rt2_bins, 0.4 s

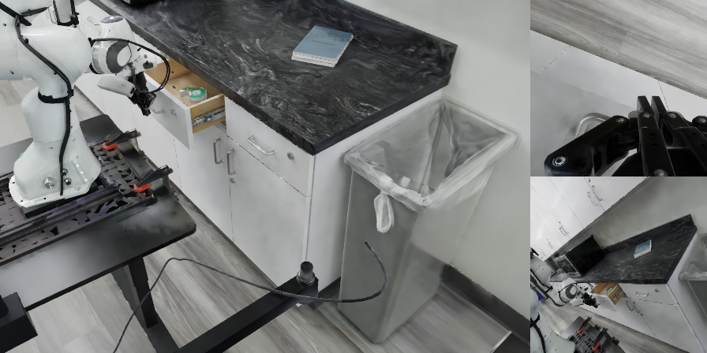R 341 334 -140, 15 1 -99, -42 90 -6, 7. Camera -127 -1060 762, 43 63 -65, 82 -57 0

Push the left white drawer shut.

0 182 132 129 129 110 127 233
